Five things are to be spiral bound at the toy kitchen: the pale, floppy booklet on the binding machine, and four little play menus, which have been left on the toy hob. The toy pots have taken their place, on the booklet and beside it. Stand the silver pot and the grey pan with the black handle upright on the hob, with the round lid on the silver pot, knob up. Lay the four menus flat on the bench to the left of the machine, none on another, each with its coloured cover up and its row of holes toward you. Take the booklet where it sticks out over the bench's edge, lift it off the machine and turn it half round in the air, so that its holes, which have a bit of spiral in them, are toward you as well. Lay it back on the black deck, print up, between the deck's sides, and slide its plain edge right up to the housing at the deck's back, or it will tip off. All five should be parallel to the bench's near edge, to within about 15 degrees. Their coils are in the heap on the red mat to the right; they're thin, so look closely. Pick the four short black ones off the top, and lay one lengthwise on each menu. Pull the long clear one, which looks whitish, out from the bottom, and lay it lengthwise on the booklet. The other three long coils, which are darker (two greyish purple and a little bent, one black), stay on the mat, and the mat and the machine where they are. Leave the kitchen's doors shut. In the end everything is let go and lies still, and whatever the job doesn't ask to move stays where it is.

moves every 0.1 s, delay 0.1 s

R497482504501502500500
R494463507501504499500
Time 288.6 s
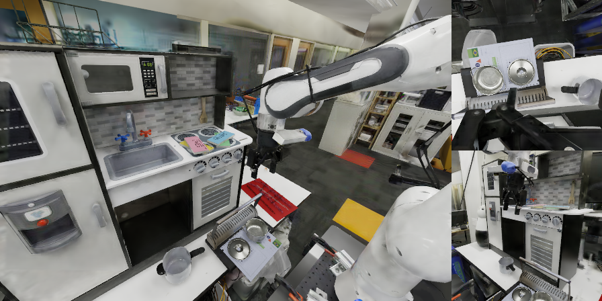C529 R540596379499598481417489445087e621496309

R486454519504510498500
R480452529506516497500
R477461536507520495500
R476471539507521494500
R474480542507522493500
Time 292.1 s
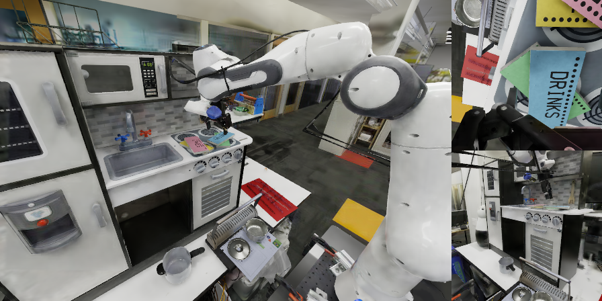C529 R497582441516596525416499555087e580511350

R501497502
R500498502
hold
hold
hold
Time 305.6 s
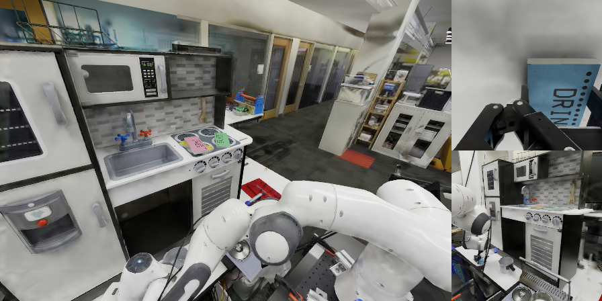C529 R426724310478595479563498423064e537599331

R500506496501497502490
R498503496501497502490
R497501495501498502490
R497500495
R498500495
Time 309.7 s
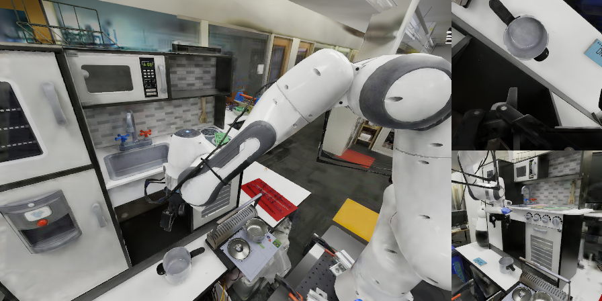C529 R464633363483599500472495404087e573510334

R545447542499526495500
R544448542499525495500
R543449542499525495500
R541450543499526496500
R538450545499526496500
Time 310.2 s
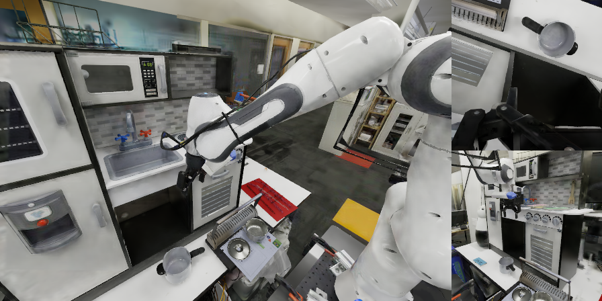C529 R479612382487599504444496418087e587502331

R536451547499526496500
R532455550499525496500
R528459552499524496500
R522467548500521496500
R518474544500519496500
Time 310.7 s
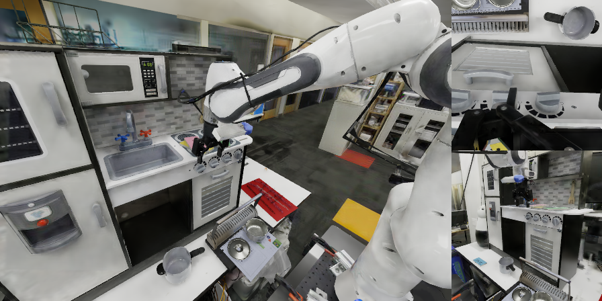C529 R492593401489599506421495438087e594499331

R514479542500517496500
R512483542501517495500
R510486545501516495500
R510488547501516495500
R510489549501516495500
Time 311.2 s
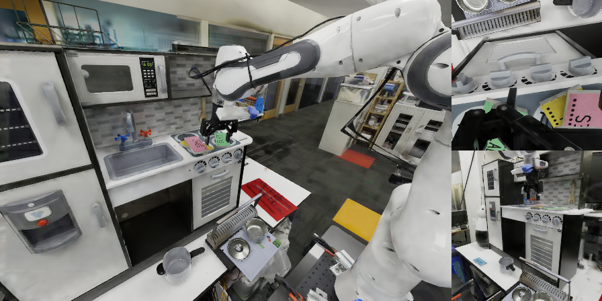C529 R497584414490599507412494453087e595500333

R510490551501517494500
R509491551501517494500
R508493552501517494500
R507496551501516494500
R504500539501512495500
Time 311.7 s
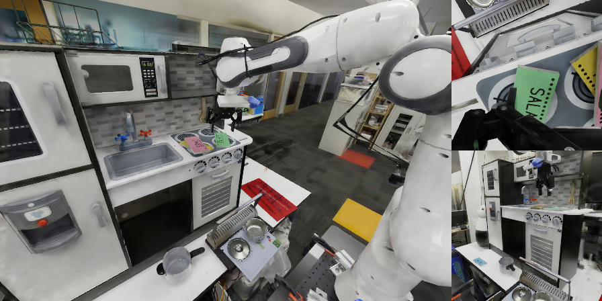C529 R502578431492599508405495470087e591503339

R502505535501511495500
R501509531501510495500
R501510529501509495500
R501509524500508495500
R501511519500506495500
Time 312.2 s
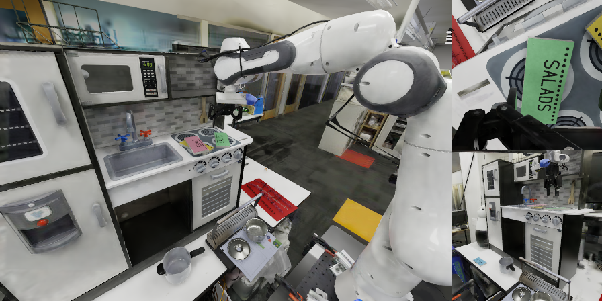C529 R503578443494599510402496482087e586507346

R500513515500505496500
R499514512500505496500
R499514510500504496500
R499513510500504496500
R499513511501504497500
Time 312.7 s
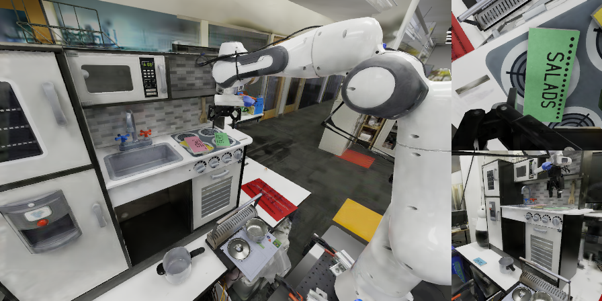C529 R503581447496599510401497484087e583509349

R500513511501504497500
R500511510501504497500
R500508510501503497500
R499506509501503498500
R500506508501503498500
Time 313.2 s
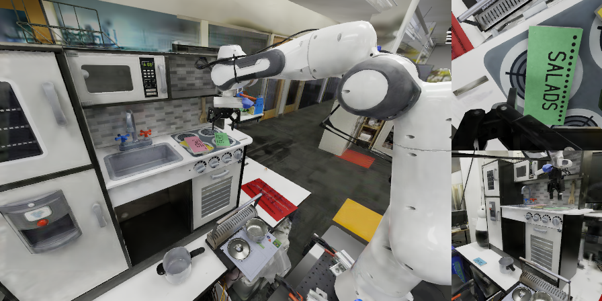C529 R502583448497600509401498485087e582510350

R500506507501503498500
R500506507501503498500
R500505506501503498500
R500503505501502498500
R501501503
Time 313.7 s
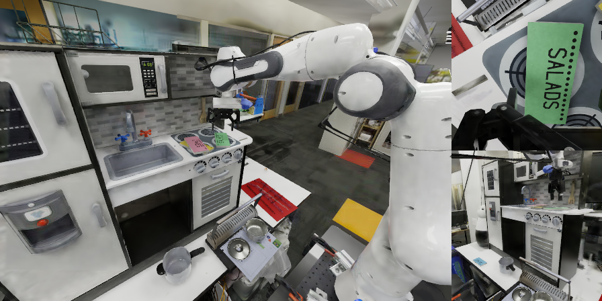C529 R502584449497600509401498487087e581511351

hold
R502499499
R502499498
R502499498
R502499498
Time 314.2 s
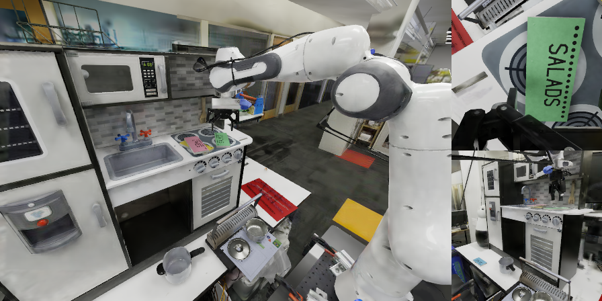C529 R502585450498599511401500488087e581512352

R502499498
R501500498
R501500498
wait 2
R501509499
R502517499500502500500
R502523499
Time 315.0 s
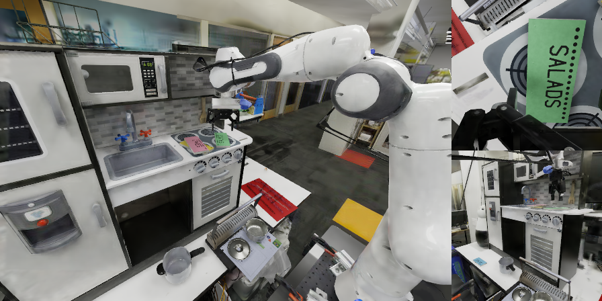C529 R502585450499600510401500488087e581512352

R501520500
R499519502
R498517503
R497516504
R497515504
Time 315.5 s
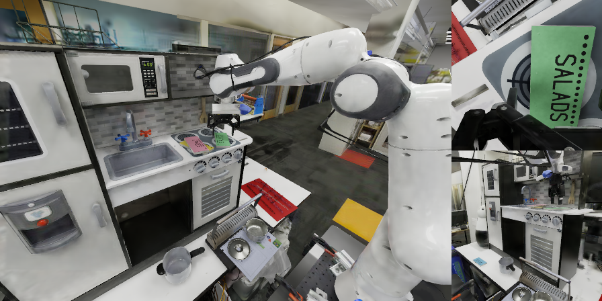C529 R503591449500600508401501489087e580512352

R497515504
R497515503
R497515503
R498512503
R498509503
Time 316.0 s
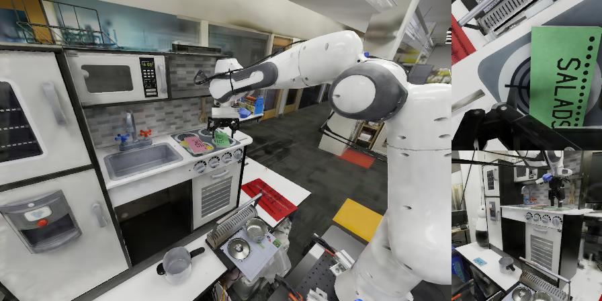C529 R503594449500600508401501489087e580512352

R498507503
R497505503
R497505503
R498504502
R499503501
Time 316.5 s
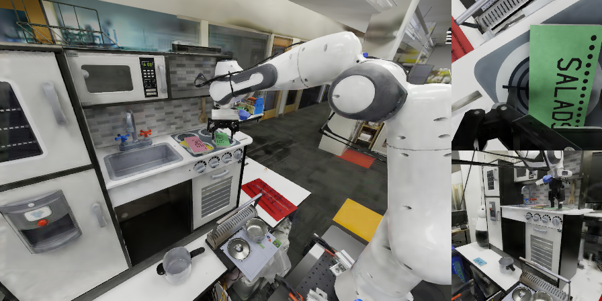C529 R503596450500600509401501489087e580513352

hold
hold
hold
hold
hold
R501499499500500500460
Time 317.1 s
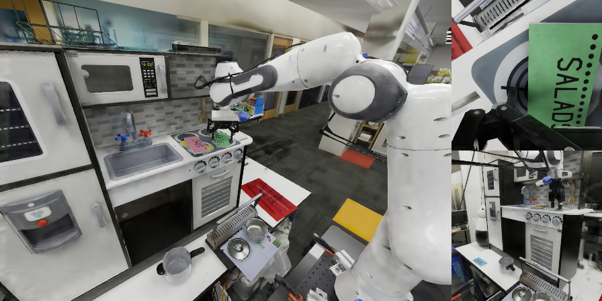C529 R502597450499599510401500489087e580513352

R500499499500500500460
R500499499500500500460
R501499499500500500460
R501499499500500500460
R501499499500500500460
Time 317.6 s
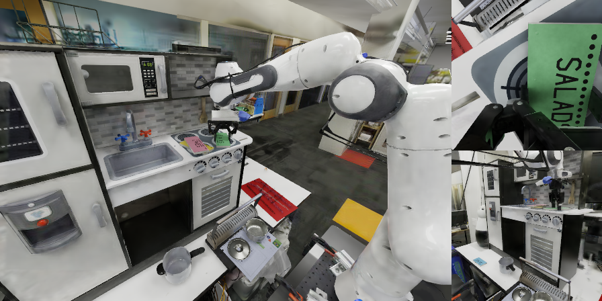C529 R502597450499599510401500489064e580513352

R501499499500500500460
R501499499500500500460
hold
hold
hold
hold
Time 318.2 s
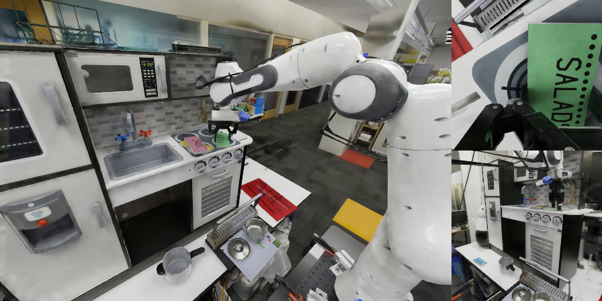C529 R503597450499599510401500489064e580512352

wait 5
R499484498
R499468495500499500490
R500460480500494500490
R501458465500490499490
R502469454500486499490
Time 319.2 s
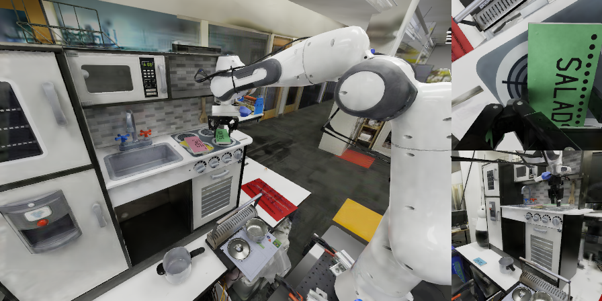C529 R502589448497599511401499488064e582510349

R504481448499484498490
R507490446499483498490
R508496447499482498490
R508498449500482498490
R506499451500482499490
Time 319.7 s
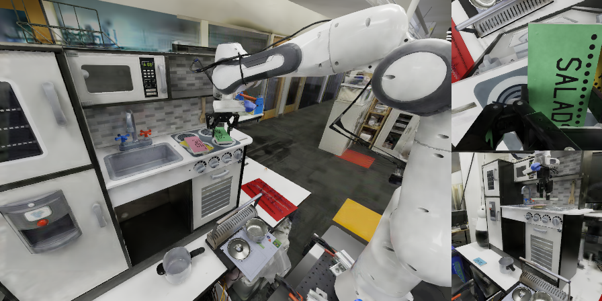C529 R501582429496599510404499472064e589503339

R505500451501482500490
R504502452501481500490
R504502452501481500490
R503504453501481500490
R502506453501481500490
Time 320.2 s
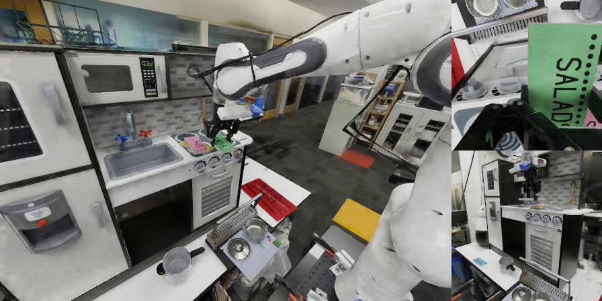C529 R501583410495600508412499453064e597499331

R500508454501481500490
R499511455501481500490
R497513456501481501490
R495517459500481501490
R493520460500481501490
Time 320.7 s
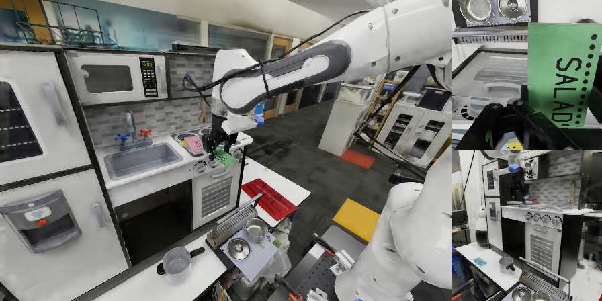C529 R500587392494600508423500436064e603497324

R489523463499480501490
R486526465498480501490
R482529469498481501490
R478532472497481501490
R475534474497481501490
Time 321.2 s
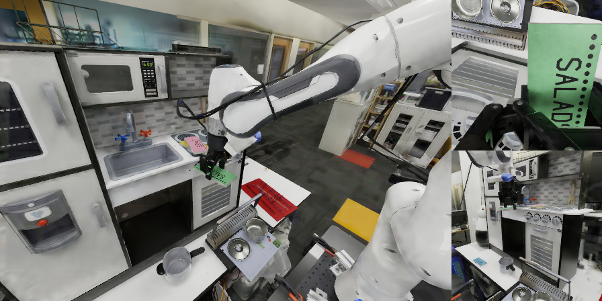C529 R497597379493600507439501420064e603497322

R472537476496482501490
R470538478496482501490
R469539479496482501490
R469539480497482501490
R468540480497482501490
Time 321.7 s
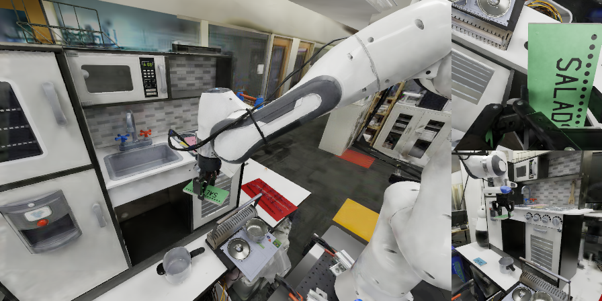C529 R490611369493600504458500409064e596498324

R468540480497483501490
R467540481496483501490
R466539481496483501490
R465539482496483501490
R463539482497483501490
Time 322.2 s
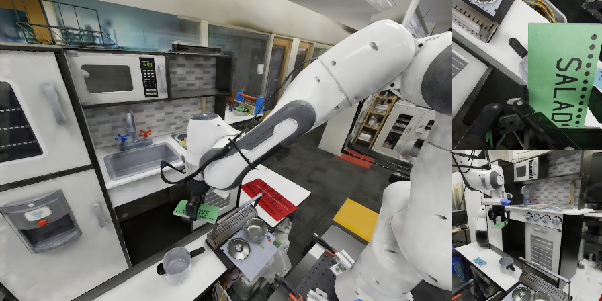C529 R484624362493600501475499403064e587501328

R463540482497483501490
R463540483497483501490
R463541484497483501490
R463542485498483501490
R463542485498483501490
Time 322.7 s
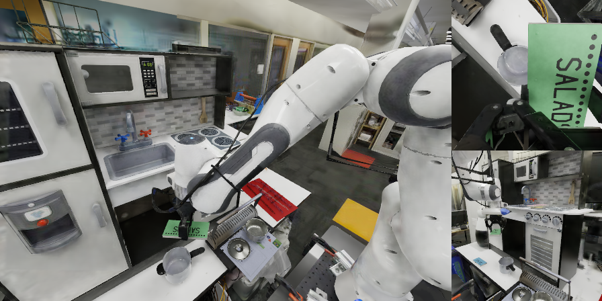C529 R475640354493600497496497400064e574508331

R464543485499483501490
R464543485499483501490
R464543485499483502490
R464544485499483502490
R464545485500483502490
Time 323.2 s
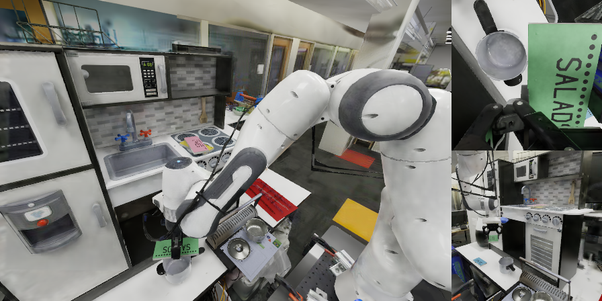C529 R468653347493600496513497401064e564516334

R465545485500483501490
R465545485500484501490
R465546485499484502490
R466545486499484502490
R467547486499484502490
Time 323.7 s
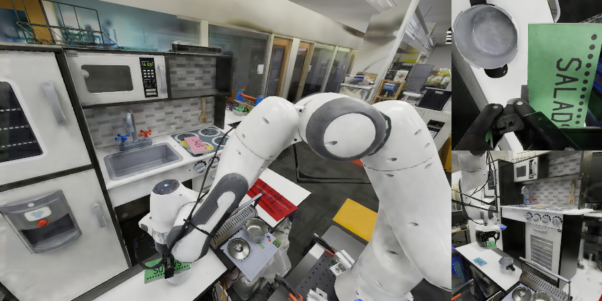C529 R460670339494600495533497406064e552529336

R467548487500485502490
R468547487500485502490
R469549488500485502490
R471551489500486502490
R472549492500487503490
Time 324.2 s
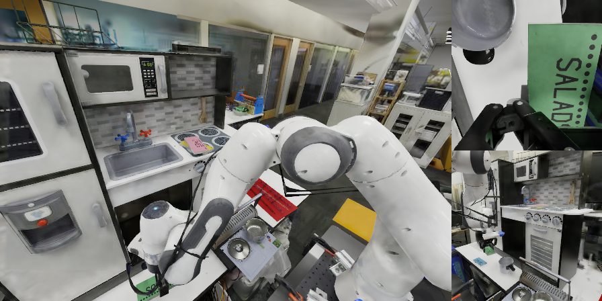C529 R454684333494600495548498412064e544541336

R475550495500488503490
R477551497500488503490
R481553500500490502490
R484555503499491502490
R487553504499492502490
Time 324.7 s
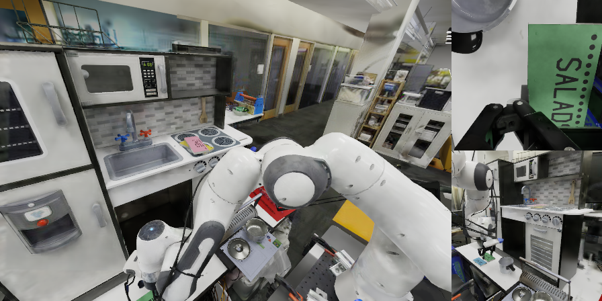C529 R450702329494600494560499420064e538556335

R490550505500495502490
R493544505500497502490
R495538505500498502490
R495531505500498502490
R494526505500498502490
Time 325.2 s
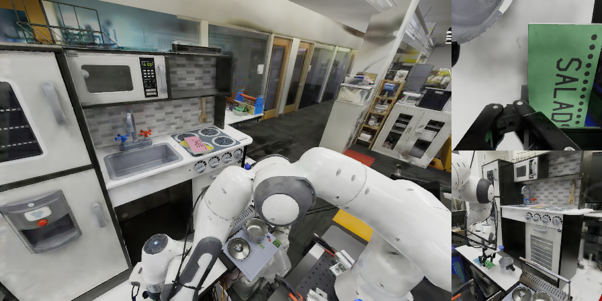C529 R452717329494600493564498423064e536569336

R494522505500498502490
R494519505
R493515505
R493514505
R494514505
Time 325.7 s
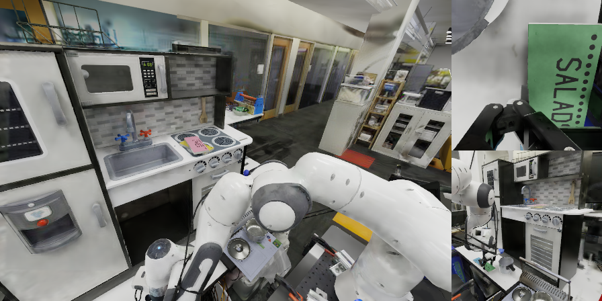C529 R453722329494600493564498423064e535573336

R495515505
R495516505
R494514505
R493512505
R493509505
